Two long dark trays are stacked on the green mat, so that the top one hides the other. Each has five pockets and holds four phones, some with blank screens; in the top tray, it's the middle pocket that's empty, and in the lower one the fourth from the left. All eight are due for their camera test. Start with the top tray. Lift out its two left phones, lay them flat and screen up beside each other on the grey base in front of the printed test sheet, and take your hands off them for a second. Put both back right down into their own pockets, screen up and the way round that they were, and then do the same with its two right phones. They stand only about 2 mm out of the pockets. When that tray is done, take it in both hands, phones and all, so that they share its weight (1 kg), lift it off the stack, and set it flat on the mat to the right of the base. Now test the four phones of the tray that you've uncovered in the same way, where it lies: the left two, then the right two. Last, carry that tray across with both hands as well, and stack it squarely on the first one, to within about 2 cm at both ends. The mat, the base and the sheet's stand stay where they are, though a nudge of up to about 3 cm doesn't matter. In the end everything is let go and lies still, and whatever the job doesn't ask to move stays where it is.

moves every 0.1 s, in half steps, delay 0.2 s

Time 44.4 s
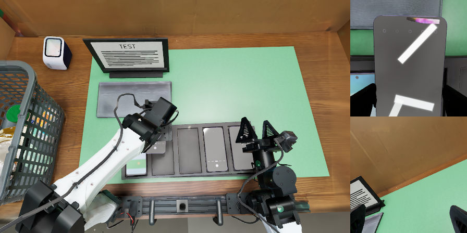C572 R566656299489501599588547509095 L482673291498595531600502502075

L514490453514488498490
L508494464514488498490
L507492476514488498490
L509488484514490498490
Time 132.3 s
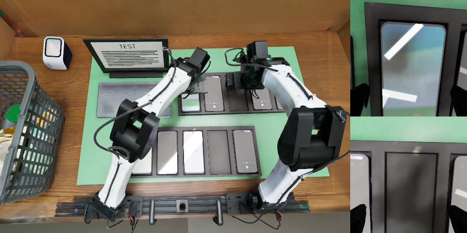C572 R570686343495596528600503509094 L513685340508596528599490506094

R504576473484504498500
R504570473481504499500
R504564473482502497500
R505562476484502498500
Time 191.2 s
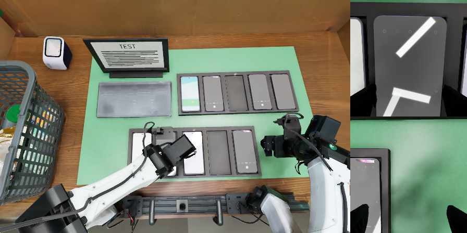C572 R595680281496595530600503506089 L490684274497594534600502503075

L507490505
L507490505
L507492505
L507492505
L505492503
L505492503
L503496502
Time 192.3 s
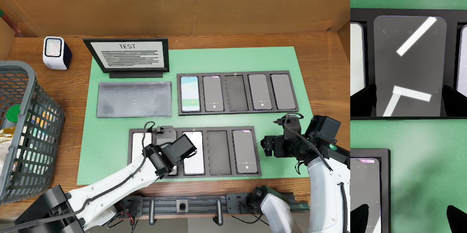C572 R595680281496595530600503506089 L491683275498593536600501503075

L501512498
L500514497
L496514495
L493516490497498505490
L493516490497498505490
L491516491497498505490
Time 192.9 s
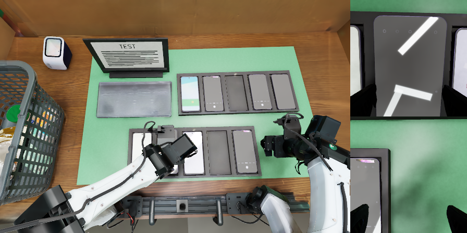C572 R595680281496595530600503506089 L492683276500593537600499503075

L490516493497498505490
L490516493497500505490
L490516493497500505490
L490514493497500505490
L492512494
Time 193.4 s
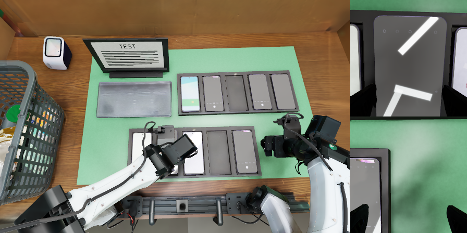C572 R595680281496595530600503506089 L492683276500593537600499504075

L493510495
L495506497
L497502498
hold
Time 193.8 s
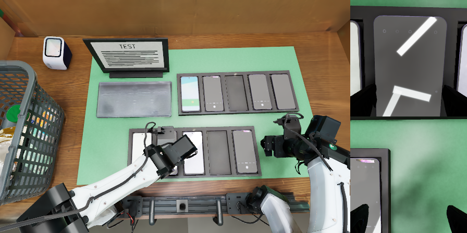C572 R595680281496595530600503506089 L491684275498593536600501504075

hold
L500502500
L500506500
L500508500
L498510499
L500510497
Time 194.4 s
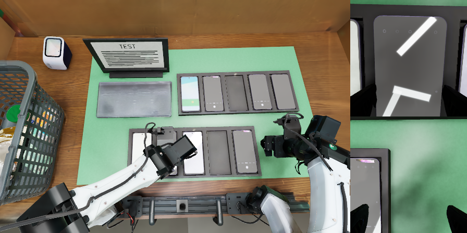C572 R595680281496595530600503506089 L491685275498593536600501504075

L500510497
L501512498
L500512500
L500508500499500502516
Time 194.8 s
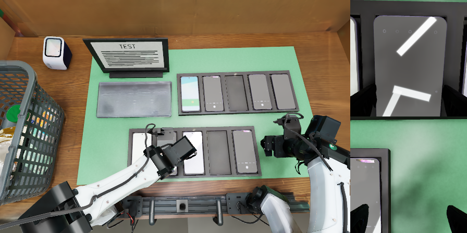C572 R595680281496595530600503506089 L491687275498593536600501504075

L500504500499500502516
L502502501500500500511
hold
hold
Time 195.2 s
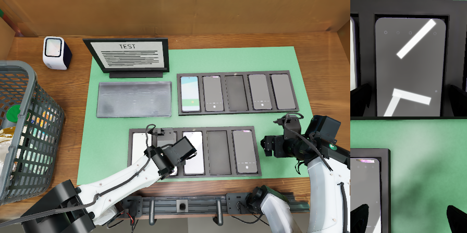C572 R595680281496595530600503506089 L491688275498593536600501504090

L500502497
hold
hold
hold
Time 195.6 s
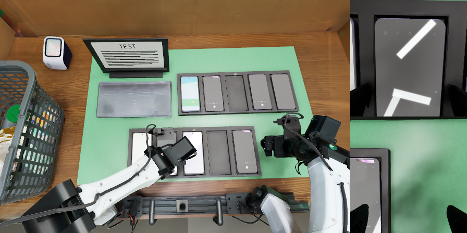C572 R595680281496595530600503506089 L491688275498593536600501504090

hold
L506488502
L511476505501500496500
L511452505
L513432506502500494500
L516422509503500492500
L517424510505500489500
L547446509504500491500
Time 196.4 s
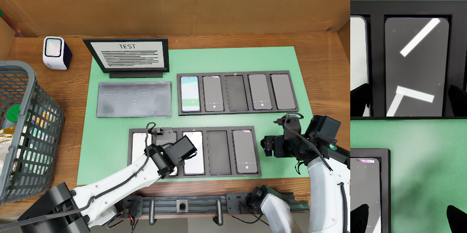C572 R595680281496595530600503506089 L490683274494594534600505504090

L575464509504500491500
L580478508503500492500
L576490507
L580490508502496497500
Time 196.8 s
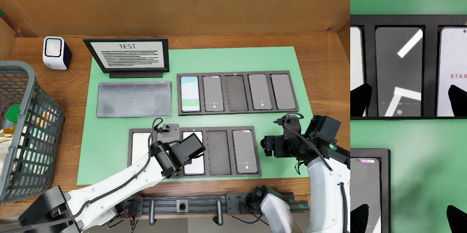C572 R595680281496595530600503506089 L497677275497594535600502502090

L575490509504496498500
L564500511505494496500
L551508511504494498500
L545512510504496498500
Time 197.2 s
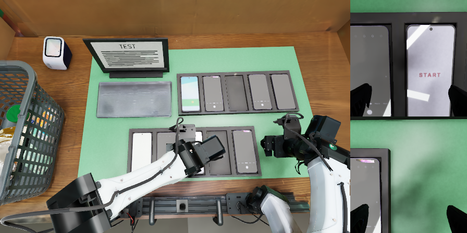C572 R595680281496595530600503506089 L509677275498594534600502502090

L544508511505496496500
L535500510505498496500
L524502512505498496500
L519504511505498496500
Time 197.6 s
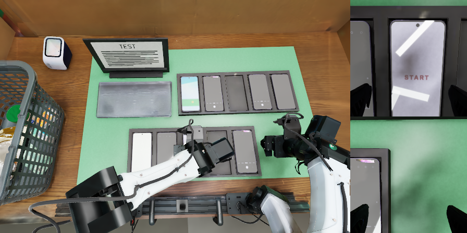C572 R595680281496595530600503506089 L514681274496594534600503503090

L513506509
L509510509
L505512506
L501516506
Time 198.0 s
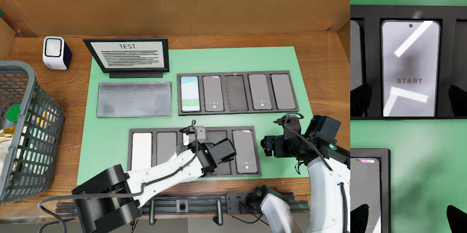C572 R595680281496595530600503506089 L517683275497594535600502504090

L496516502
L493514500
L493508500
L494506501
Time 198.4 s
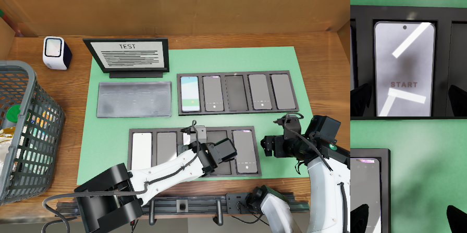C572 R595680281496595530600503506089 L518684276499593535600500504090

L494506501
L494506501
L497504500
hold
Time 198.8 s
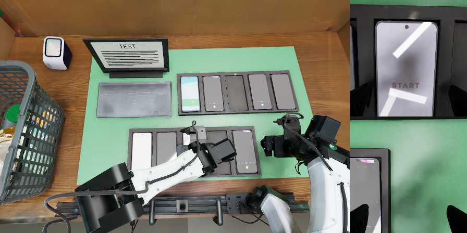C572 R595680281496595530600503506089 L517685276498593536600501504090

hold
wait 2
L497514498
L492530494
L489532495
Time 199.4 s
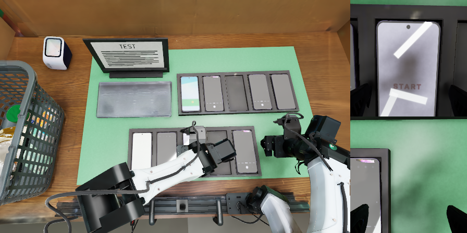C572 R595680281496595530600503506089 L517685276497593536600501504090

L491526496
L492520497
L493520495493500503500
L495520494492500501500
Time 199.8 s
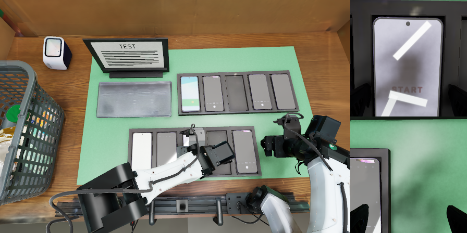C572 R595680281496595530600503506089 L517688276498592538600501503090

L495520494492500501500
L495520494492500501500
L495520494492500501500
L495520494492500501473
L495520494492500501473
L496518492492500501487
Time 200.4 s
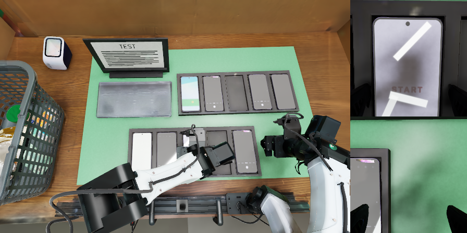C572 R595680281496595530600503506089 L517688276498592539600501503084

L495518494492500501489
L495518494492500501489
L495516494492500501489
L510496500495500497490
L523476506496500492490
L523470506496500492490
L523462506496500492490
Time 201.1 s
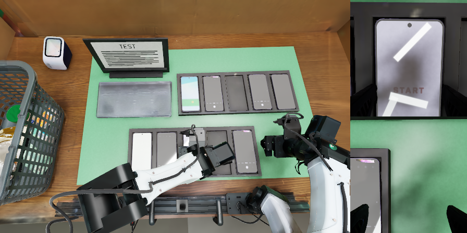C572 R595680281496595530600503506089 L517688276497592539600502503075

L517458504496500492490
L512458504499498492490
L508452503500498493490
L504446501499500494490
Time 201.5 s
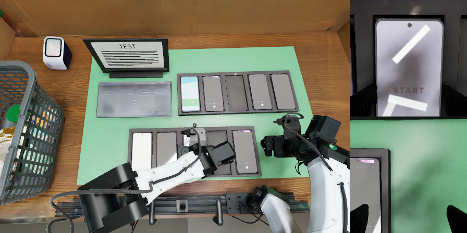C572 R595680281496595530600503506089 L517687275496593537600503503075

L506448502500500493490
L510452503500500490490
L517454507502500487490
L519454508502500487490
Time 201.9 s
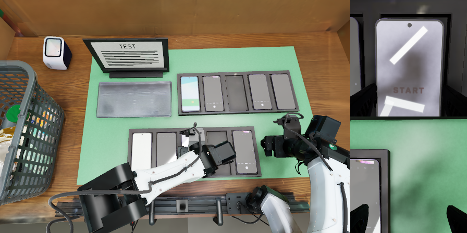C572 R595680281496595530600503506089 L515686274493593535600506504075

L519454508502500487490
L519454508502500487490
L521458512505500486490
L514470512504500491490
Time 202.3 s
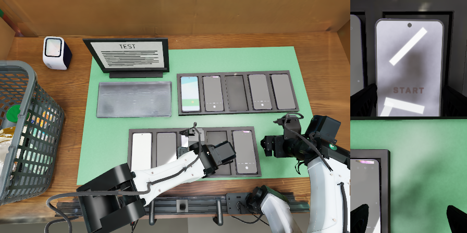C572 R595680281496595530600503506089 L515685274493594534600506504075

L504486508
L498498503
hold
hold
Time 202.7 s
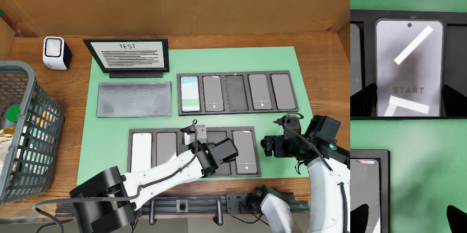C572 R595680281496595530600503506089 L517680275498593536600500504075

hold
L480488518
L457474536
L447468543
L442478544
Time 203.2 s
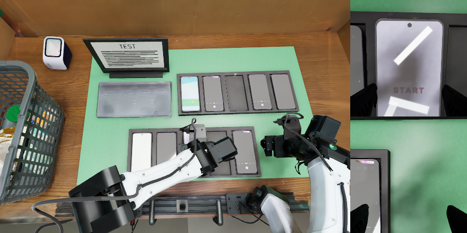C572 R595680281496595530600503506089 L516679277498594535600500504075

L434500541499506504490
L427516541497506508490
L425520540495508507490
L428518540497508505490
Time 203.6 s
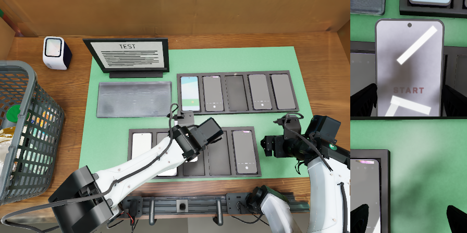C572 R595680281496595530600503506089 L507673287499593537600498507075

L431516539497510505490
L432516537495510504490
L432518537495510504490
L435520537495510504490
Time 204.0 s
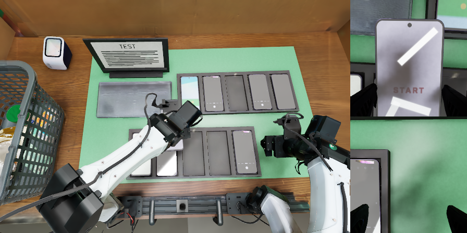C572 R595680281496595530600503506089 L495674296498593538600499508075

L435518537495510504490
L436518538493510503490
L438520539494510501490
L444518544494510501490
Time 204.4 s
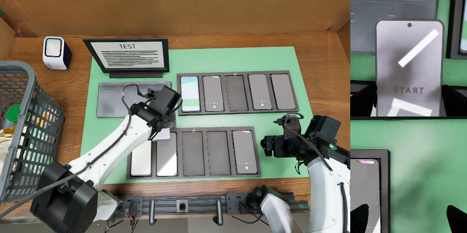C572 R595680281496595530600503506089 L482674305497593537600500508075

L446518548494512501490
L449520552496512499490
R476502495 L449518555496510499490
R454504489 L450518557496510499490
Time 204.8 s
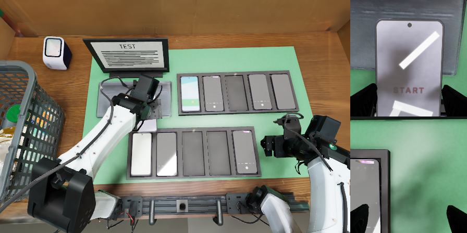C572 R595680281496595530600503506089 L470674313496593537600501508075

R437508482 L451518559497510498490
R431516476496508499500 L450534553497510498490
R432520474496512499500 L451548549496510499490
R441520473496514499500 L457556543494508501490
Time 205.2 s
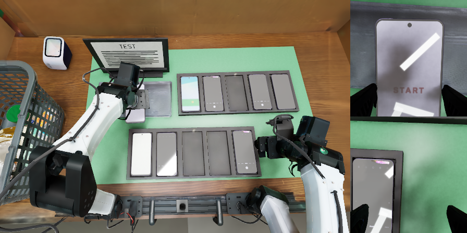C572 R588680281495595532599502510089 L459674322495593537600502507075

R451530475496516499500 L477560525493508500490
R462538478494516498500 L494556513496508499490
R471540482494516498500 L505552503497506498490
R479532488497516498500 L506552495495504497490
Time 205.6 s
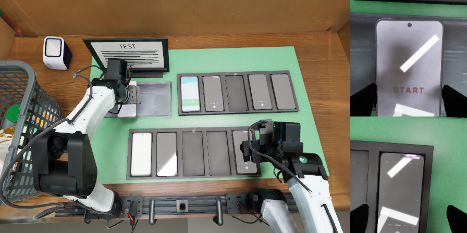C572 R576683278493595531599503512089 L451680329494593536600504506075

R493532493500514497500 L507558483490504497490
R502532494500512497500 L509562477486504495490
R507532493498508496500 L512558479488504496490
R505528493498506496500 L513554482489502495490
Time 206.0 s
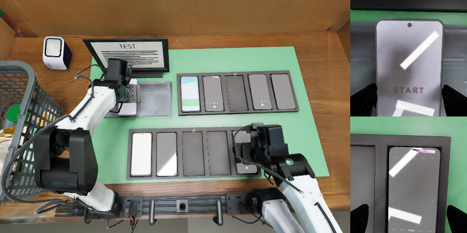C572 R571687277494595531600503508089 L451681331495592539600504504075

R505528493 L511552481489502495490
R503526492 L512552479488502496490
R504520491 L517548480489502495490
R503514492 L519544484490502493490
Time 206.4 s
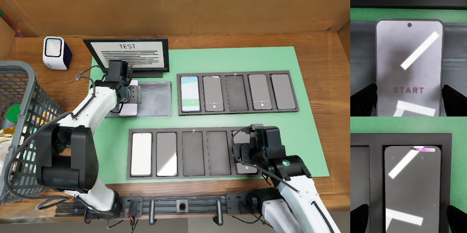C572 R571690277495595532600503505089 L451683331495592539600503504075

R505512493 L519542484492502494490
R505512493 L517542483491502496490
R505512493 L517542480489502495521
R503508495 L515542479489502495521
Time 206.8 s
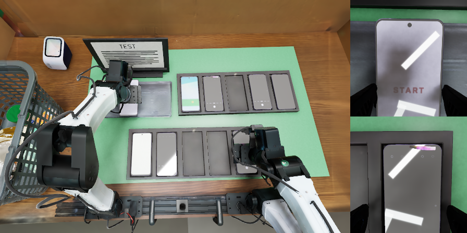C572 R571691277495595532600503505089 L451684332496592540600503504075

R501504498 L515542479489502495513
L515542479488502496500
L511540478488500496500
L508532481491500499500
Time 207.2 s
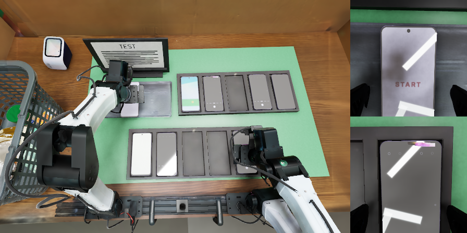C572 R572692276497595531600502505089 L452684332497592540600502503094

L507516490
L507504497
hold
hold
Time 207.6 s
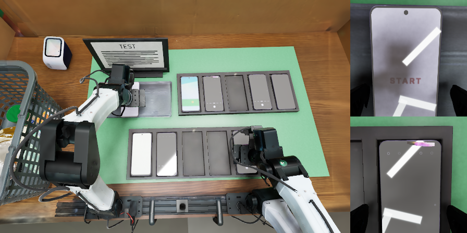C572 R572692276497595531600502504089 L452689329498594535600501503094

hold
hold
R501514496499498502500 L498486506503500500500
R503530492497496500500 L499470512506500499500
R504530491 L499450509
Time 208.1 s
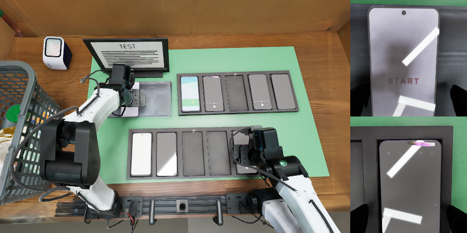C572 R572692276497595531600502504089 L453689329498593535600501503094

R500520493 L499430509503500500500
R502516494 L498412516507500500500
R500516493 L501400526513500499500
R500516493 L471416524516500499500
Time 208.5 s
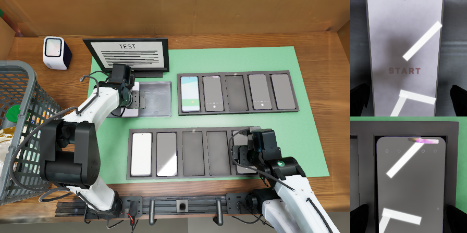C572 R572695276497595531600501506088 L453688327497595530600502503094

R501516491 L441436522516500499500
R501516491 L426454514513500499500
R501516491 L411460511510500500500
R501516491 L413460509510504500500
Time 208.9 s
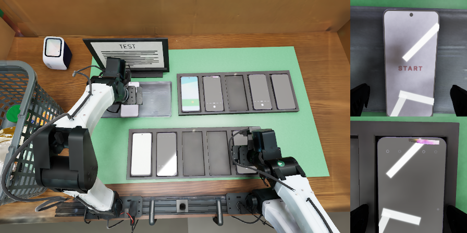C572 R572695276497595531600501506088 L449681328498595531600501504094

R501516491 L418460508510506500500
R501516491496500502475 L446460511510506503500
R501514491496500502475 L474460513510506503500
R504514491496500499487 L490460515510506503500
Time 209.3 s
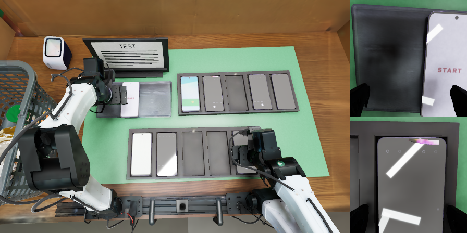C572 R572695276496595532600502506083 L436681327498595531600500507094

R503514490494498501489 L491460513510504503500
R503512490494498501489 L490460515510504503500
R503510490494498501489 L490460515512502501500
R502496501499498502490 L491462513510502500500
